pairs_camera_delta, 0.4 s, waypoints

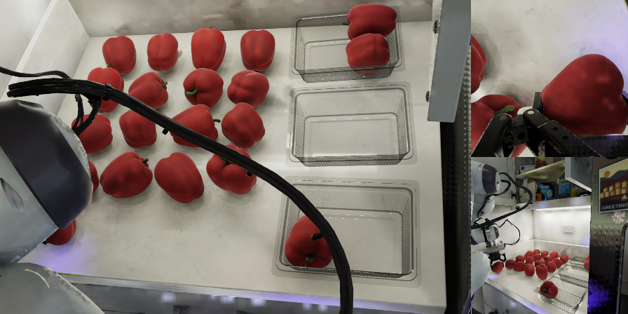R -339 125 1010, 34 47 81, -57 79 -22, 76. Camera 848, -21 -56 -80

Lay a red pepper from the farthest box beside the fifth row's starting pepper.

position x=+0 y=-2 z=+3 rotation rx=+1.6 ry=-0.2 rz=-0.3 grip=+12
